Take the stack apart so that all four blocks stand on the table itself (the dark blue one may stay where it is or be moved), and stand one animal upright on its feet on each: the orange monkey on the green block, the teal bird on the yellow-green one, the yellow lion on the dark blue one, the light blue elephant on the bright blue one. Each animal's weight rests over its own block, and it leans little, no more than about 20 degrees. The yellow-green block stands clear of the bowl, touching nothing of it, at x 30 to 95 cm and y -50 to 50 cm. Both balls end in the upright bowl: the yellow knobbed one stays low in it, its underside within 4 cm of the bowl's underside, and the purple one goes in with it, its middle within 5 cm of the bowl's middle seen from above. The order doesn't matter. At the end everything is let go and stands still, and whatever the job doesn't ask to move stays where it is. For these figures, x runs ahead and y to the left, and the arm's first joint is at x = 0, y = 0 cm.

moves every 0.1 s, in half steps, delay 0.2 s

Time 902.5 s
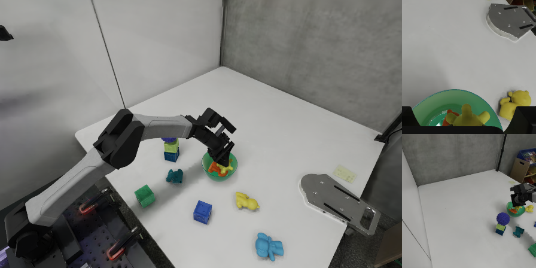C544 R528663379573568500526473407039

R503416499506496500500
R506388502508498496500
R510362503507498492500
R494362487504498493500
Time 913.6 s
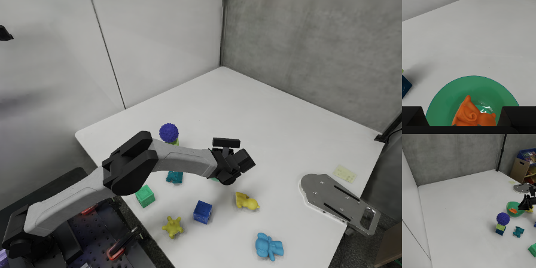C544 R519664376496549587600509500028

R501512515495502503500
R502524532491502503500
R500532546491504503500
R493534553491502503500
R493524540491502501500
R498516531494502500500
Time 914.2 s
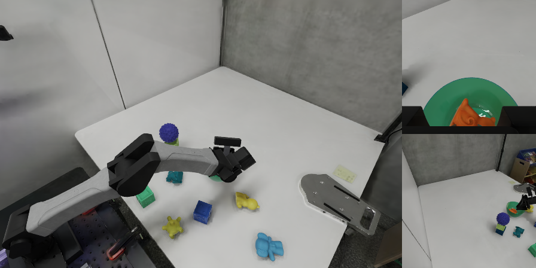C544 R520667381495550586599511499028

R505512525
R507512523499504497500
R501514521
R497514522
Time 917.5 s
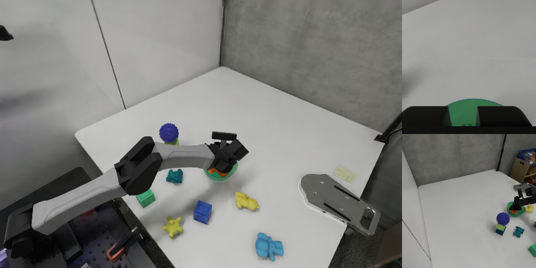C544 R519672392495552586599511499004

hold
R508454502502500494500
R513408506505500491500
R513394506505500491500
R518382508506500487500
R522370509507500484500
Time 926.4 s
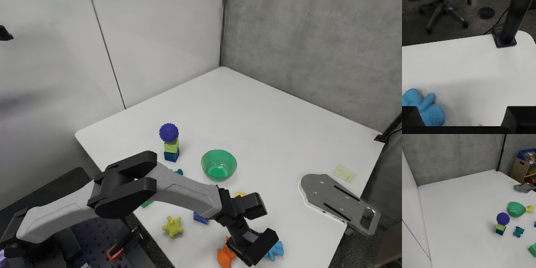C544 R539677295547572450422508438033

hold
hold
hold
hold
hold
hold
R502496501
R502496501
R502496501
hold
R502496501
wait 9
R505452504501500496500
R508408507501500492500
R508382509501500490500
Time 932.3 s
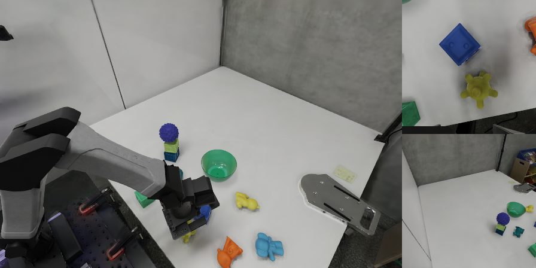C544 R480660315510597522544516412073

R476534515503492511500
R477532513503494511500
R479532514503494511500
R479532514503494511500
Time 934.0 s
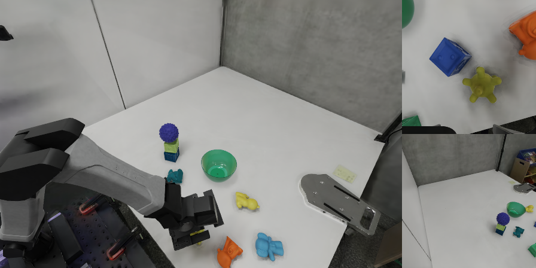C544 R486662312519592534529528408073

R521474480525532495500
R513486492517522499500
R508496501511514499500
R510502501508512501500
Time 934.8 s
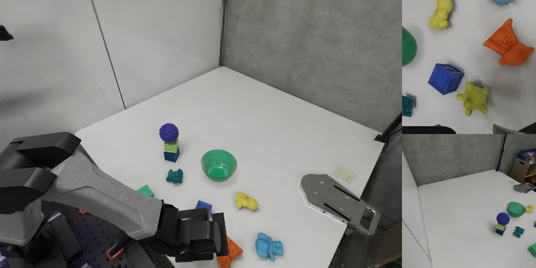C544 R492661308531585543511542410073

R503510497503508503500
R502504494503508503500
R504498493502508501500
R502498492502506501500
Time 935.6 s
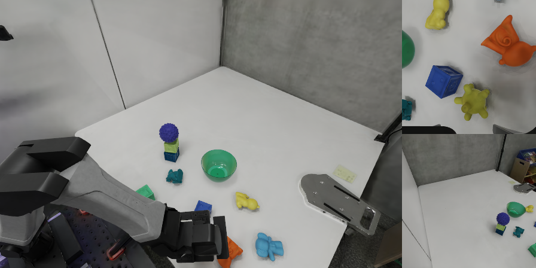C544 R492663309531584544508544411073

R500498494
hold
hold
hold
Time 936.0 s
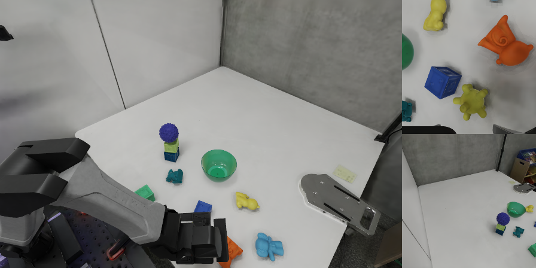C544 R493663308531584544506545411073

R513514513499498497500
R525528525497496495500
R532542529497496495500
R536542531497496495500
R536522524496498492500
R534516517496500492500
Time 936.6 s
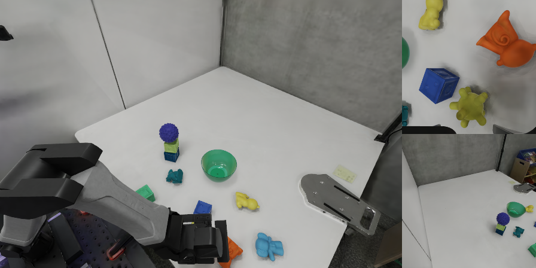C544 R494669310531584545506545411073

R529516516496500494500
R525520514495500496500
R520518515
R523514514497498495500
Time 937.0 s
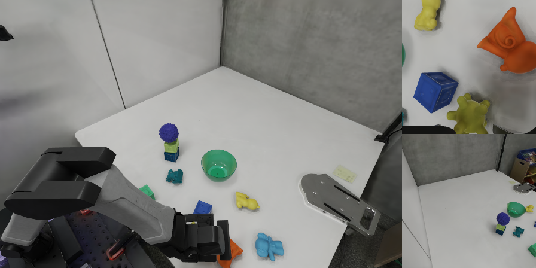C544 R495674312530584545505545411073

R525512514498498493500
R523512514497498495500
R520512515
R520510515497498495500
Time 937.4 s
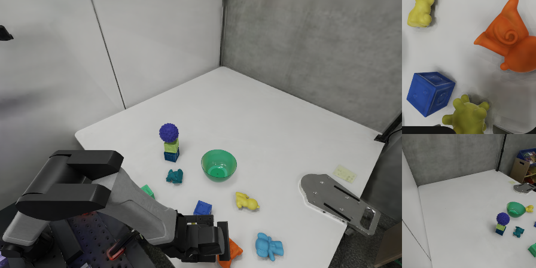C544 R495677313530584544504545411073

R523504514498498493500
R523500512498498493500
R522498511496498492500
R522498511496496492500
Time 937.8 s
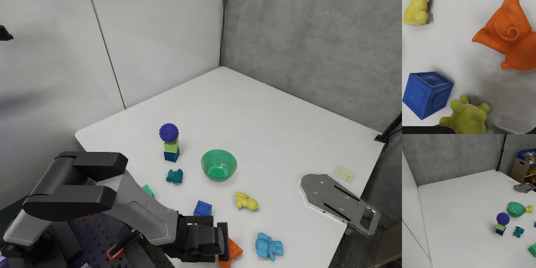C544 R495678313529585545504546411073

R520498511496496492500
R520498511497496495500
R516498507497498495500
R512498502
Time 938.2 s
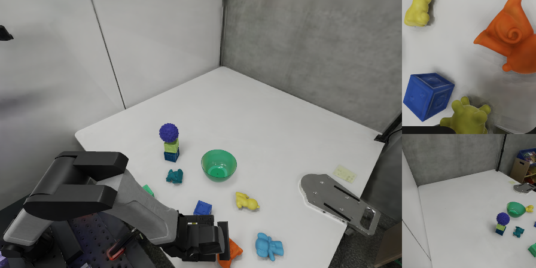C544 R496678314530584545504545411073

R504500499
hold
hold
R502500501500500500495
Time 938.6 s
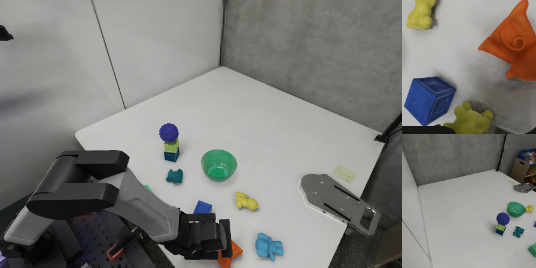C544 R497678315531584544506544411073

R502500501500500500495
R500500500500500500489
R498502499500500500489
R498502499500500500489
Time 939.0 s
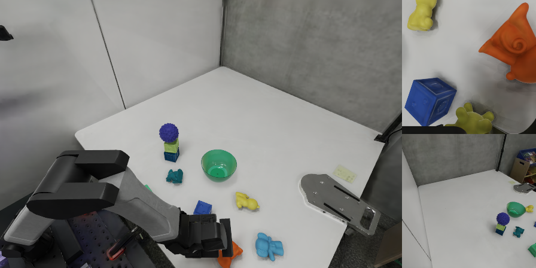C544 R498678315532584544506544411065

R496502499500500500489
R496500499500500500495
R496500499499500502489
R496502501499500502495
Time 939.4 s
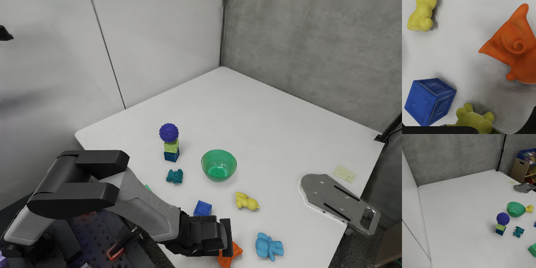C544 R498678315532584544506544410055

R496500499500500500495
R496500501500500500495
R496500501501500503505
R496500501
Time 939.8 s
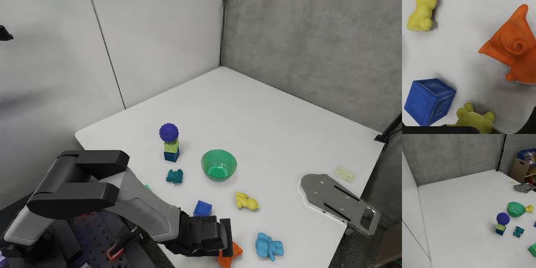C544 R498678315532584543506544410055

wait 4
R506454500501500496500
R516408501501500490500
R521386500500500487500
R537372502500500479500
R534370505500498481500
R530372505501498485500
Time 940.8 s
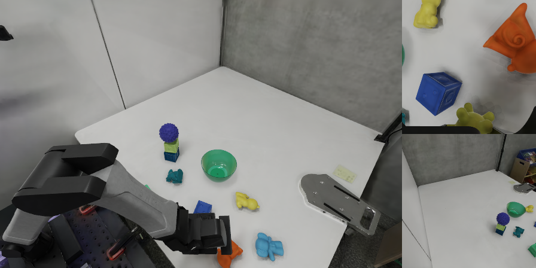C544 R496670315529585543505544410055

R551398529496494486500
R574422551490490484500
R571448553490490486500
R560468555489494490500
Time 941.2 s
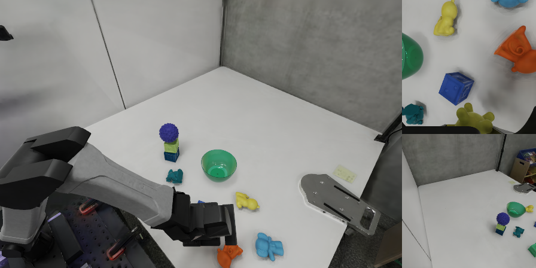C544 R498656316529585543506543410055

R551486550487496494500
R558484555486496491500
R549482543490498491500
R548476547491498489500
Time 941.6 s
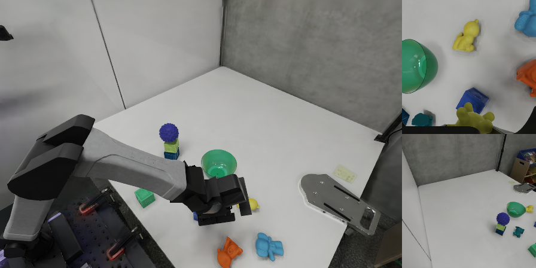C544 R507651327530586541514538409055

R546478553490498491500
R552480567489496488500
R540484553491496489500
R535482555491498489500
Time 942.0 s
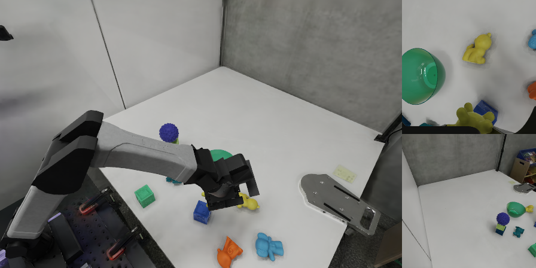C544 R514648335532587538519534408055

R533482559491498489500
R540482570490498486500
R528484557493498489500
R523486560494498487500
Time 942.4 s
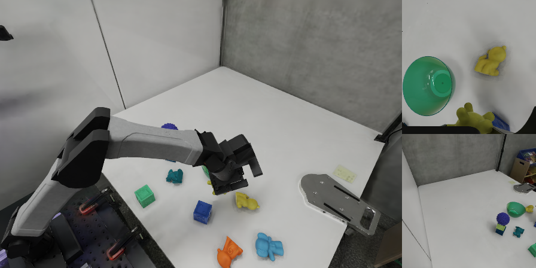C544 R518646346534587536525529407055

R521486564494498487500
R526486576492498485500
R518488561493498489500
R511490564494498487500
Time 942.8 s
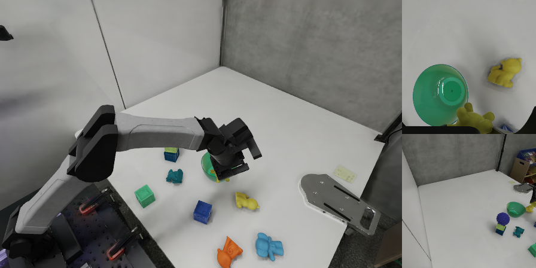C544 R521645357537586535530524408055

R510492566494498487500
R511492575494498485500
R508494559495498488500
R502518551497500491500
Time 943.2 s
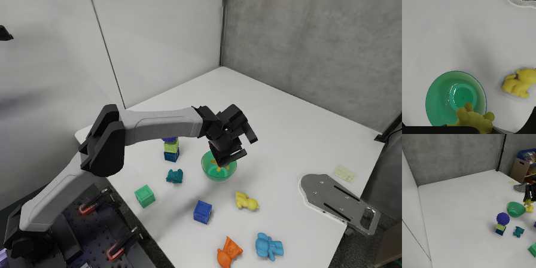C544 R521644369540585534534520408055

R502540545497502491500
R507554542495502490500
R499570529496502494500
R497582516
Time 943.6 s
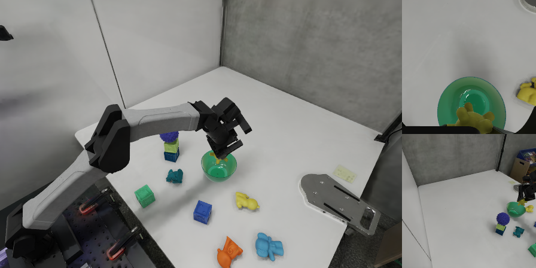C544 R520647378543584534538517409055

R497562501
R497564491495504503500
R501562492
R500556494
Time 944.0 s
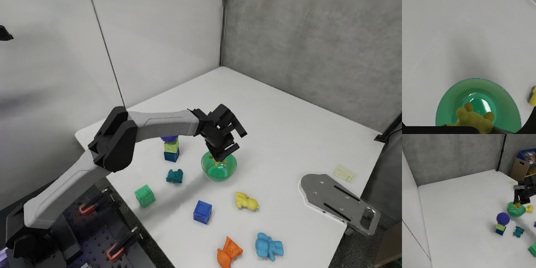C544 R520656382544583534539516409055

R498556493
R500550494
R503544497
R503540497498502499500
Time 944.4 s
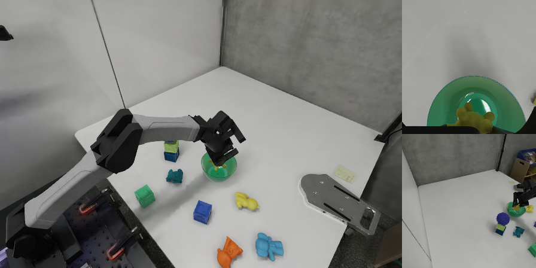C544 R520663382544583533539516409055

R503532497
R503528497
R503530497499502497500
R503534497
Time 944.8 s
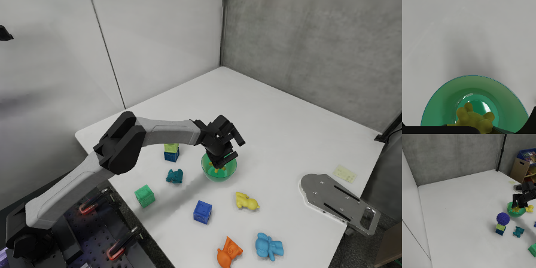C544 R520666382545583534539516409055

R500536494
R498532493
R498524493
R499518496
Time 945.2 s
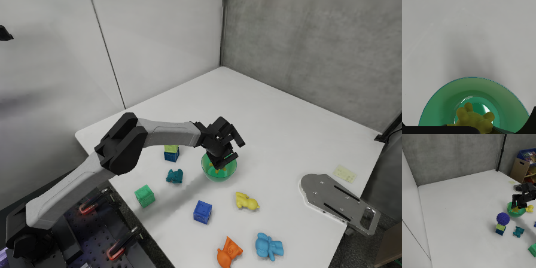C544 R521668382546582534539516409055

R499516496
R499516496498502499518
R499516496498502499518
R497512495497502501511
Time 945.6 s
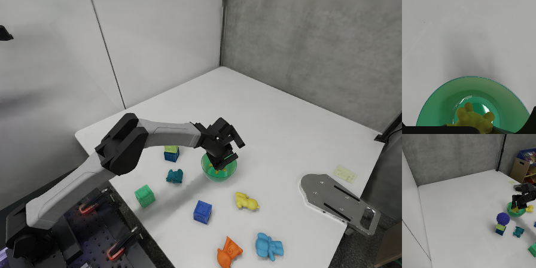C544 R521669382546582534539516409058

R497508497
R498504499
hold
hold
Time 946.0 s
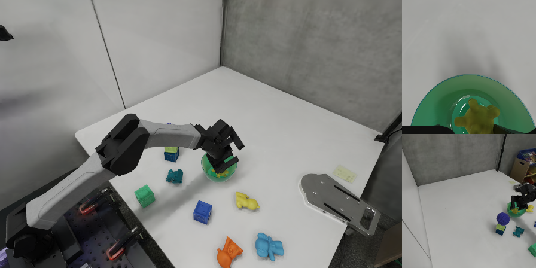C544 R521671382546583532538515409074

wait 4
R505452504503498497500
R511406506507498492500
R520362511511500487500
R527362515512500483500
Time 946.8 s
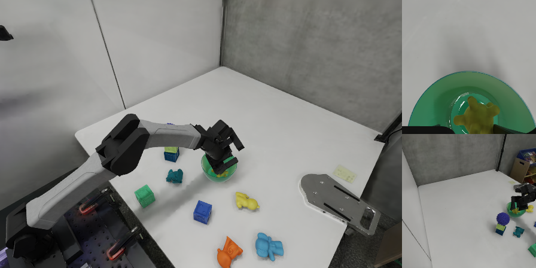C544 R519672380544584531537514408074

R536326520516500478500
R536346520516498478500
R529348520515498480500
R520352517512496483500
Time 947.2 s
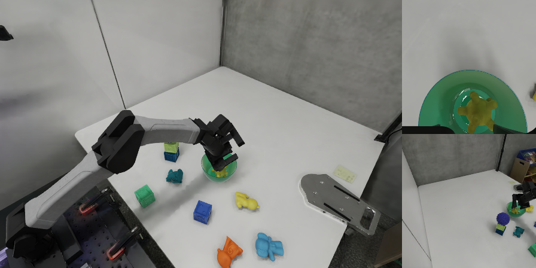C544 R519662380544584531537514408074

R504350520509492484500
R495344530508488482500
R500360532509488480500
R476352547508480482500
